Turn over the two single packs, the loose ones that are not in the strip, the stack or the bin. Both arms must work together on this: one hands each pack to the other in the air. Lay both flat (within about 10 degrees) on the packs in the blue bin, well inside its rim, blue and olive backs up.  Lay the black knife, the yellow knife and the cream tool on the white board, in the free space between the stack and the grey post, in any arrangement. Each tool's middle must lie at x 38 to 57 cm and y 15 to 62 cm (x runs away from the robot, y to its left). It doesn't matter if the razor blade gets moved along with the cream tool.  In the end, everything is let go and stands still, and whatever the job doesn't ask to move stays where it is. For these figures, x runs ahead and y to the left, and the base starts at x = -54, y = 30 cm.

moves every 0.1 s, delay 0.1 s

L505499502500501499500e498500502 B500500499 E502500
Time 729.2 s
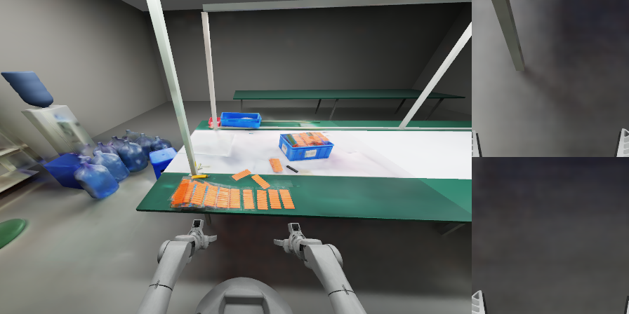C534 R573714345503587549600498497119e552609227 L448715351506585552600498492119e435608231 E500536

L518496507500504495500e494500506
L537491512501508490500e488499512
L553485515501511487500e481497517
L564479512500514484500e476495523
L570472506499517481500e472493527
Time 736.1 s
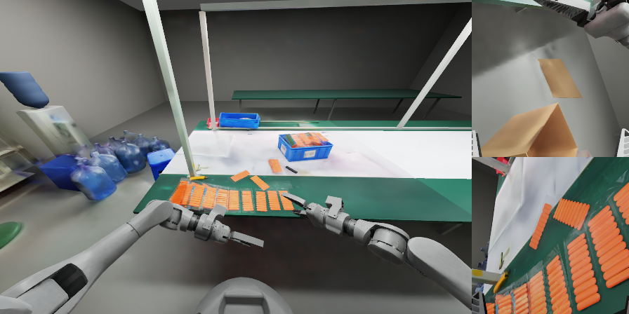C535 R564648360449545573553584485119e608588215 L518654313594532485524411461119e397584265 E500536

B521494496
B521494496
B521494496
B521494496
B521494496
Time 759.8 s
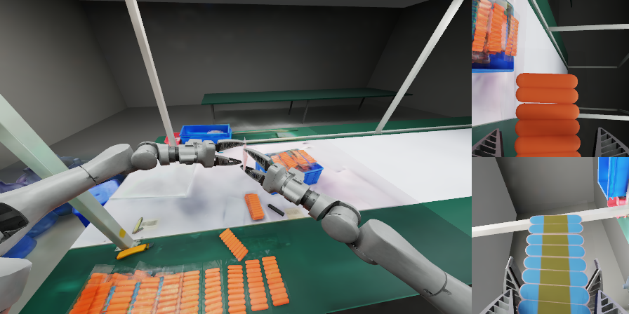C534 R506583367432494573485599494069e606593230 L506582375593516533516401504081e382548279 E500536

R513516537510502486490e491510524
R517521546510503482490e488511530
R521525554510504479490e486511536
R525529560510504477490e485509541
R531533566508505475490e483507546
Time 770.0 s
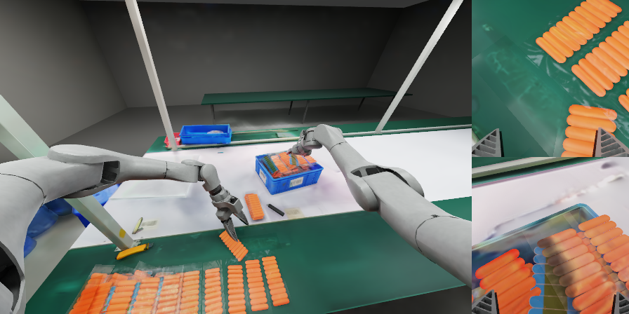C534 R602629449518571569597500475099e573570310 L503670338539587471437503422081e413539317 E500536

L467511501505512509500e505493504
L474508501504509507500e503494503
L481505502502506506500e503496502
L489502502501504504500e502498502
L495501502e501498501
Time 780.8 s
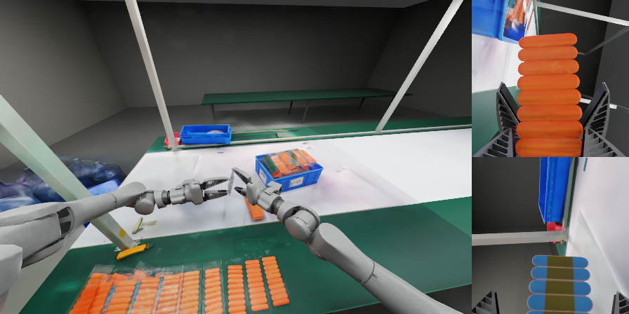C534 R496621377439520577508598481099e593603239 L491619364597495525490402517059e393560293 E500536

R500504498
R500503499
R500503499
R500503499
R500503499
hold
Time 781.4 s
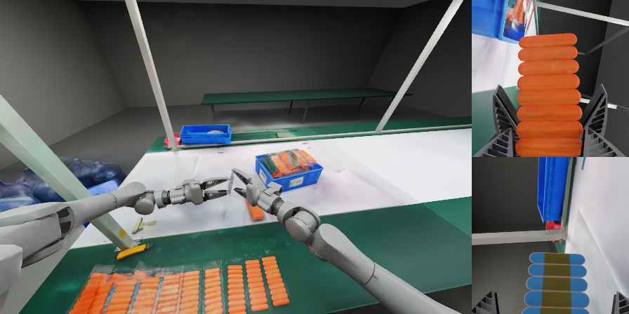C534 R496622376439520576508598480099e593603238 L491619364597495525490402517059e393560293 E500536

hold
R499500500500500500489
R498500500500500500489
R497501500500500500494
R496501501
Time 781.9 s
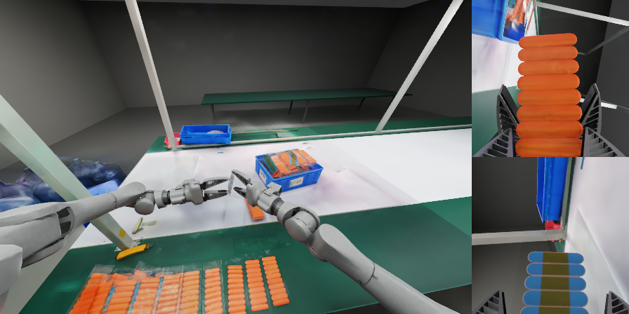C534 R496622376439520576507598480087e593603238 L491619364597495525490402517059e393560293 E500536

R496501501
R497499501
R497499501
R497499502
R497499503
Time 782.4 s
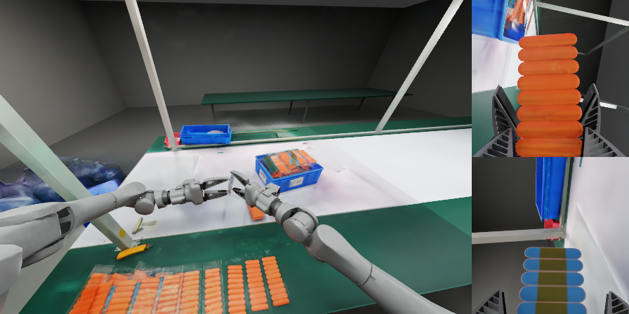C534 R494623376438520576507598480087e592603238 L491619364597495525490402517059e393560293 E500536

R498499503
R498499502
R497499502
R497499502
R498499502
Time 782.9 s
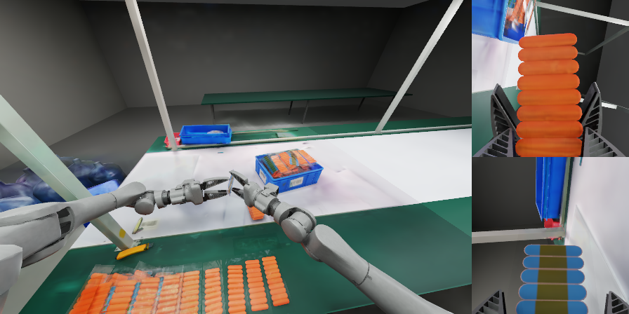C534 R493623376438520576507598480087e591604238 L491619364597495525490402517059e393560293 E500536

R499499502500501500469
R499499502500501500469
R499499501501500499486
R500499501501500499490
R500499501501500500490
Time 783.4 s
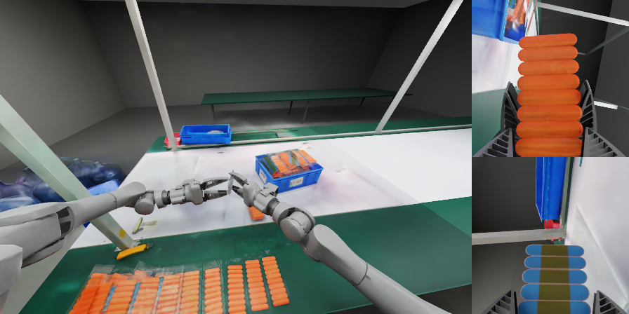C534 R492623376439520576507598479067e590604239 L491619364597495525491402517059e393560293 E500536

R500500501500500500490
hold
R500500500
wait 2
L500500500500500500524
L500500500500500500524
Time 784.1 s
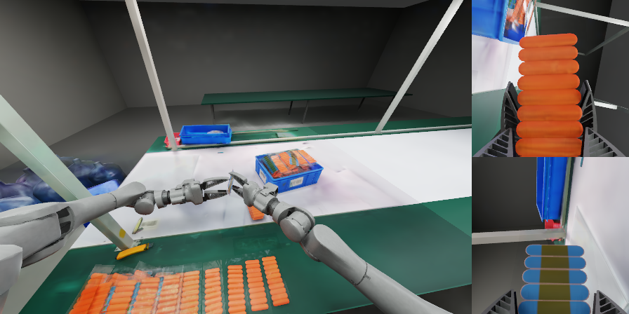C534 R492623377439520577507598480067e590604239 L491619364597495525490402517063e393560293 E500536

L500500500500500500515
hold
hold
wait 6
R501500504501500499490e499501503
R504501514504500496490e497502509
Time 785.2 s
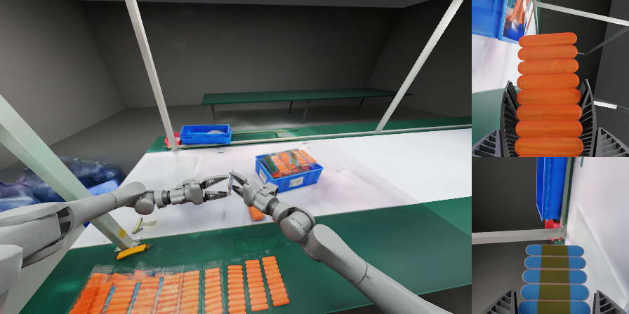C534 R492623377439520577507598480067e590604240 L491619364597495525490402517081e393560293 E500536

R509501529507500491490e493503518
R513500544510500486490e489504528
R520500557512500482490e486503537
R526501567512501479490e483501544
R533504575511502476490e481498550
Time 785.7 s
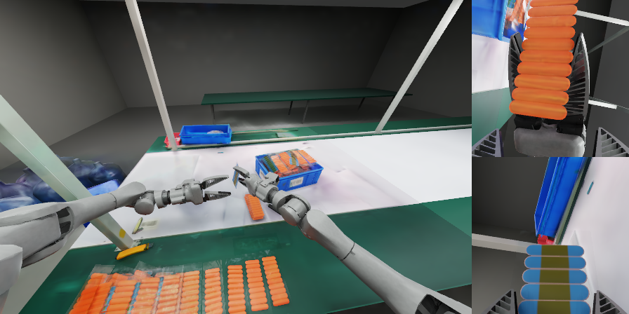C534 R501625396445524580530595493067e586605251 L491619364597495525490402517081e393560293 E500536

R539505580510502474490e478493555
R547506582507503472490e477488559
R554508580504504471490e476482560
R560507575501505471490e475476560
R563508567497506472490e475471558
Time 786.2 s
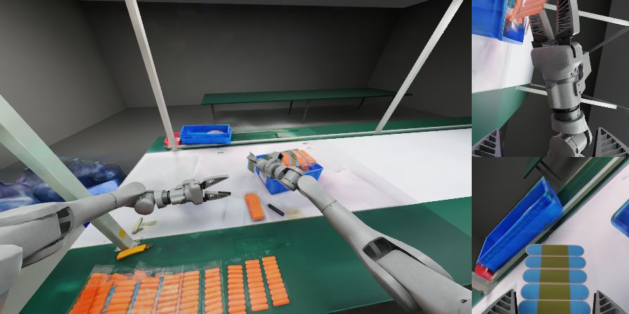C534 R529630433465539586573568499066e576599277 L491619364597495525490402517081e393560293 E500536

R563507556494506473490e475466556
R562504543492506475490e476462551
R557502530490506477490e477460545
R551501519489505479490e478459539
R544498510489504482490e480460534
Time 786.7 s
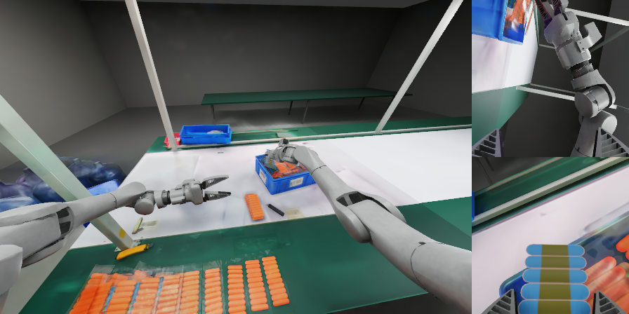C534 R566635454502562579596522481066e565582302 L491619364597495525490402517081e393560293 E500536

R535496502489503485490e483464527
R526495498490502488490e486469521
R519495497493502492490e490476515
R510495498496501495490e494486508
R502498499e497494503
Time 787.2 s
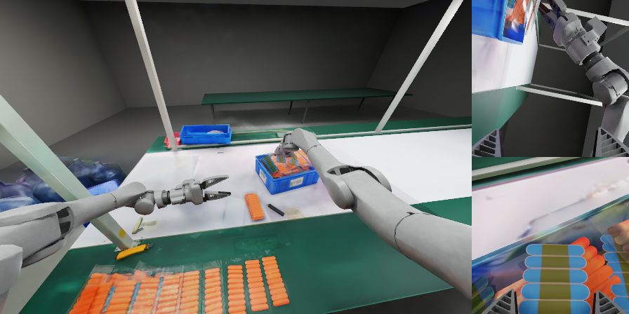C534 R579633453517570569597501475066e559569312 L491619364597495525490402517081e393560293 E500536

hold
hold
hold
hold
R499506500
R499512500
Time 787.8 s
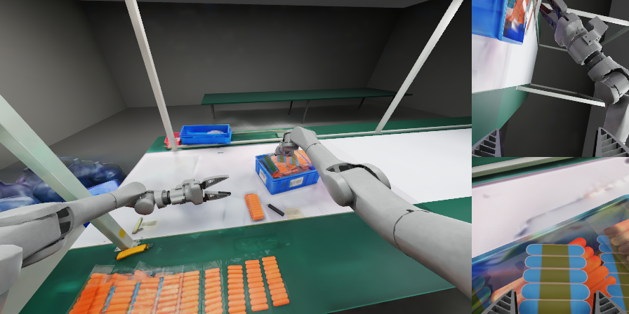C534 R580633452518571568597500475066e559568312 L491619364597495525490402517081e393560293 E500536

R499514501
R499515501
R500511501
R500506502
R500503502
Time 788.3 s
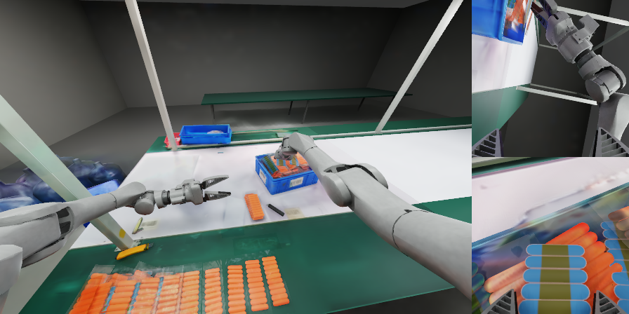C534 R580640452518571568597499475066e558568312 L491619364597495525490402517081e393560293 E500536

R499502502
R499502502
R499501502501500500535
R499499502501500500535
R500500500500500500523
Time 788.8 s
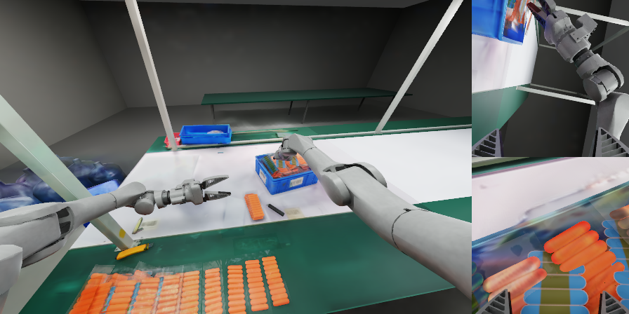C534 R580641453518571568597500475087e557568312 L491619364597495525490402517081e393560293 E500536

R501502499
R501502499
hold
hold
R500495500
R500489500
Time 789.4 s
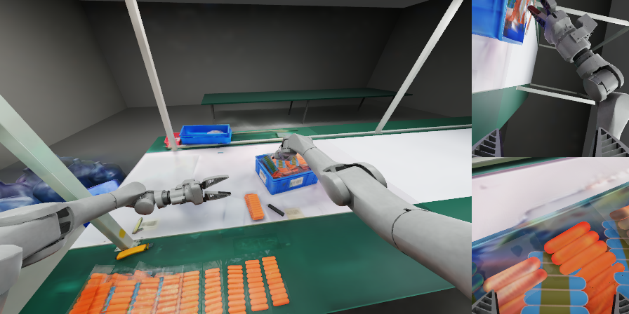C534 R580640453518571568597499475099e557568312 L491619364597495525490402517081e393560293 E500536

R500486500
R500488499
R500488499
R500487499
R500486499
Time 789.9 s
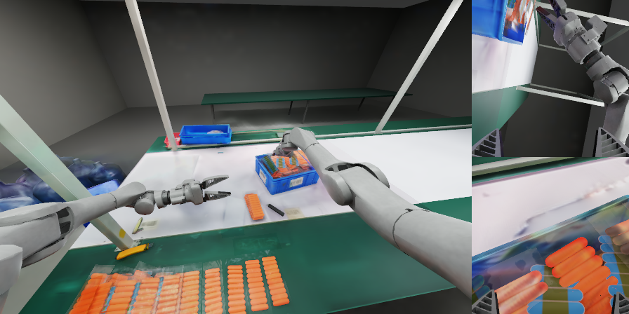C534 R580633453518571568597499475099e558567313 L491619364597495525490402517081e393560293 E500536

R500489499
R500495499
hold
hold
R500502499
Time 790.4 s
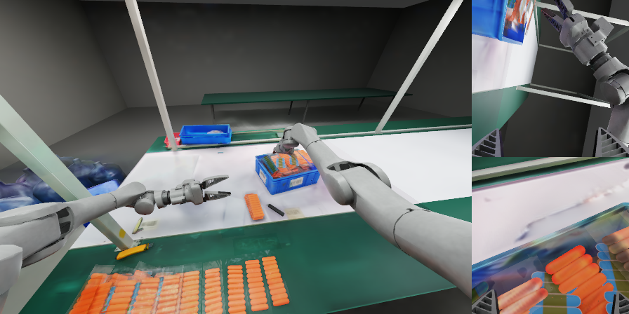C534 R580629453518571568597499475099e559567313 L491619364597495525490402517081e393560293 E500536

R500502499
R500502500
hold
hold
R499498501
R499498501
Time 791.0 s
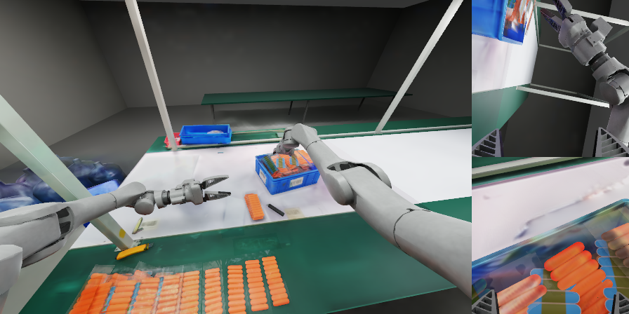C534 R580630452518571568597499475099e559567313 L491619364597495525490402517081e393560293 E500536

hold
hold
hold
L502503498500501501500e501500502
L505510491501504504500e501498504
L509519480502508508500e501493506
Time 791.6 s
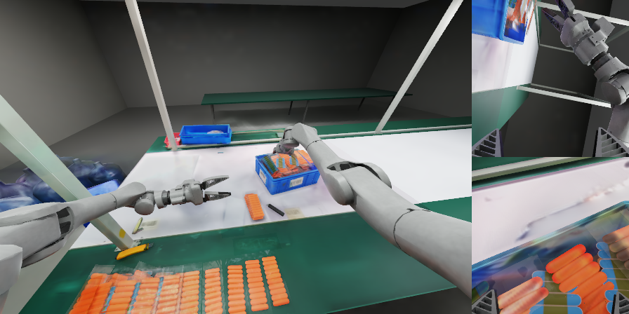C534 R580629453518571568597500475099e559567313 L492620363597496524492402518081e393559294 E500536

L511526471503512512500e501489508
L507533465505516517500e501485510
L500541459507519520500e500481511
L489546455508521522500e500478511
L475549455509523525500e499474511
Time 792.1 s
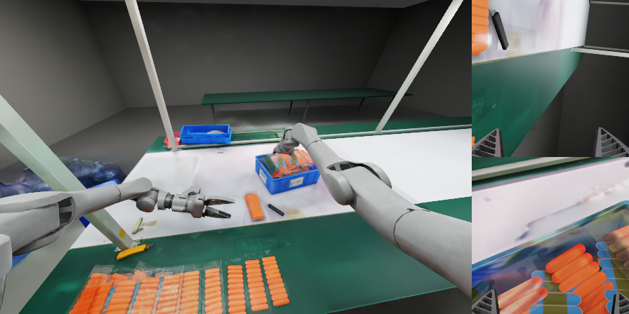C534 R580629453518571568597499475099e559567313 L492641342597523498523403509081e394553297 E500536

L459550458511524526500e499471510
L443548463512525527500e498470508
L428544472513526527500e497468506
L417538480514526527500e497468504
L409529489514526526500e496467501
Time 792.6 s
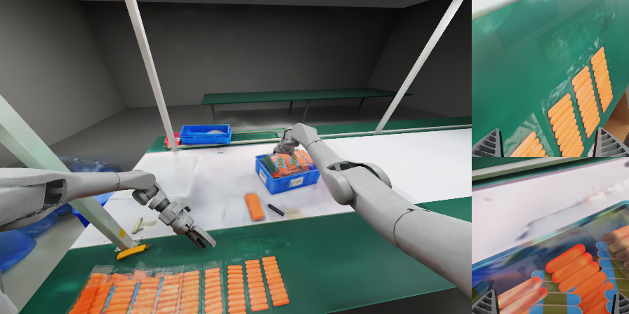C534 R580629453518571568597499475099e559567313 L461670319566567467562426473081e393541301 E500536

L406518500514526524500e495467499
L406510508514526523500e495469497
L410502514514525521500e494470494
L418494519513524519500e494471492
L428488524513523516500e494474491
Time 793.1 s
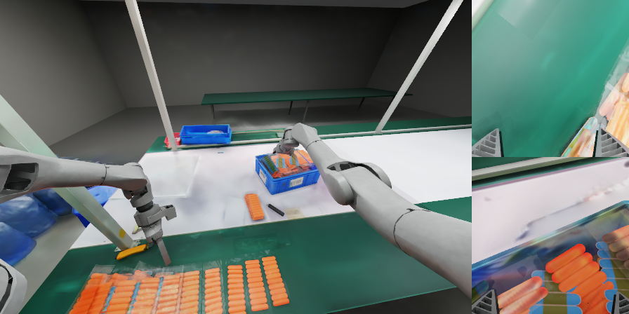C534 R580629453518571568597499475099e559567313 L411679317515593466562464430081e391527300 E500536

L439486526512521514500e494477490
L450484527510519512500e495480490
L459484524509516510500e495483490
L469485520507514507500e495486490
L478486519506511505500e496488491
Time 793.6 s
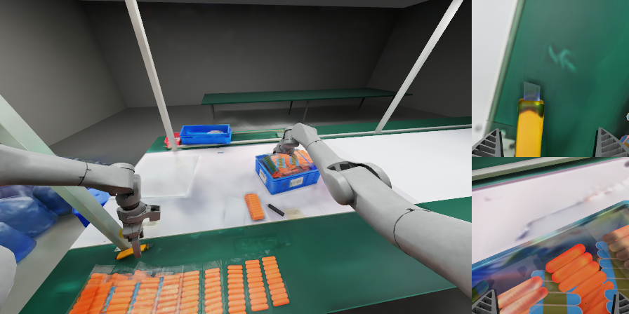C534 R580629453518571568597499475099e559567313 L381673329482597484537491408081e388518295 E500536

L486490514505508504500e497492494
L492493510503505503500e499495496
L497496506e500497499
L498498502
L499498501
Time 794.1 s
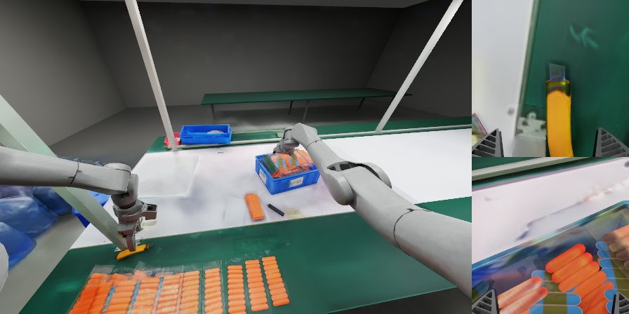C534 R580629453518571568597499475099e559567313 L377670332478597489530496405081e388515293 E500536

L499499501
L498499501
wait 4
L500505498500499500469
L502511496500498501469
L503516493499497501486
L503517490498497501500
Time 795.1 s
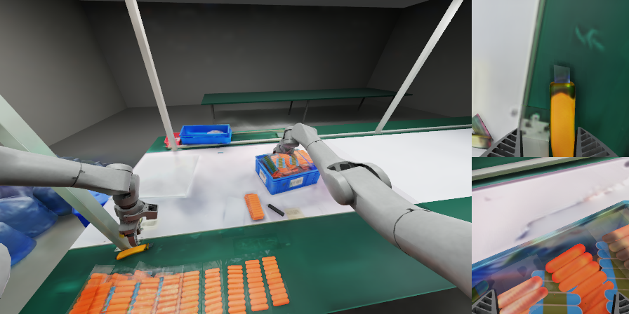C534 R580629453518571568597499475099e559567313 L377672333477597490532497405047e388517294 E500536

L503517490498498501500
L503517490499498501500
L502514491499498501500
L502514493
L502515497
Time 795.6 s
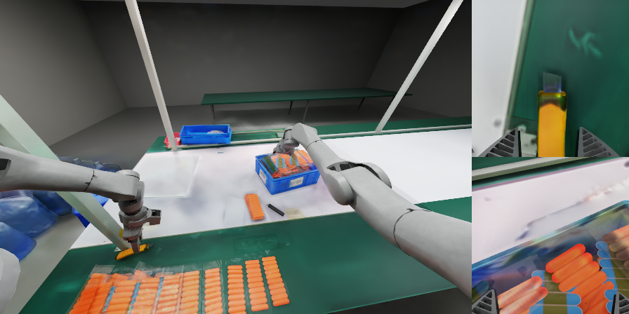C534 R580629453518571568597499475099e559567313 L378679330475596488535497406049e390522298 E500536

L502515497
L502511497
L502508497
L503506499
L503505499
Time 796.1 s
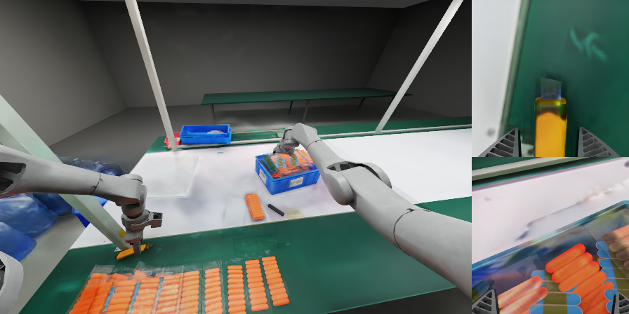C534 R580629453518571568597499475099e559567313 L378683329475596487535497406049e391525300 E500536

L503503499500499500476
L503502499500499500476
L502502498500500500491
L502502498500500499494
L502501498500500499494
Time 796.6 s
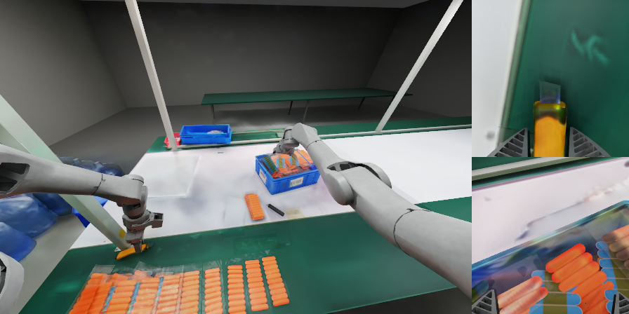C534 R580629453518571568597499475099e559567313 L378684330475596487535497407033e392525300 E500536

L502501498499500499494
L502495497
L503490497
L502491501
L503491499
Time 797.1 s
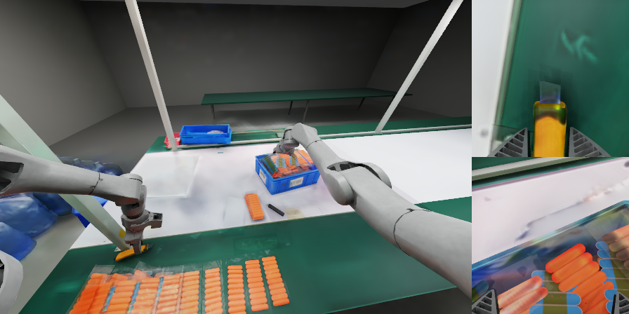C534 R580629453518571568597499475099e559567313 L379682328476596486535496407033e391524299 E500536

L504491494
L506489493
L506489494
L504492498
L501496501
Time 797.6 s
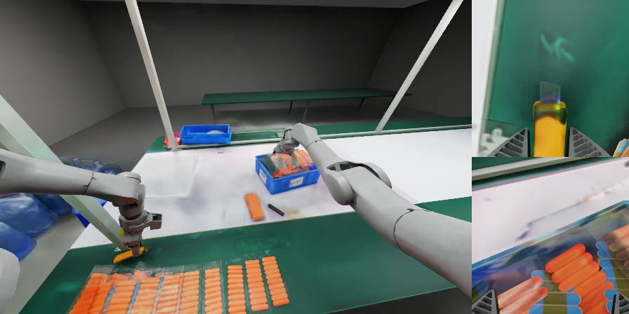C534 R580629453518571568597499475099e559567313 L382678324476596486536495407033e389521296 E500536

L499499502
L499500502
L499499502
L499499502
hold
hold
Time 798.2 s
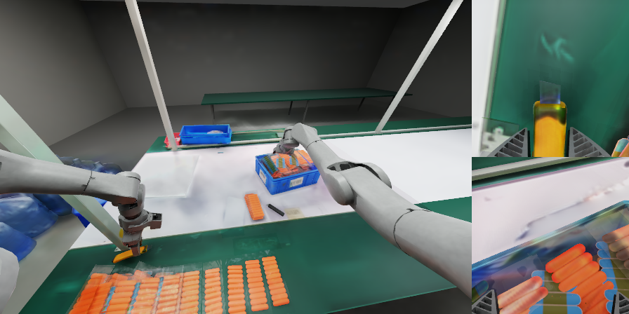C534 R580629453518571568597499475099e559567313 L382677324476596486535496407033e389521297 E500536

hold
L514499503497503500490e508501512
L546498504491510498490e525503532
L558501497488512497504e531506537
L534503492492507499500e519506522
L510504491496502500500
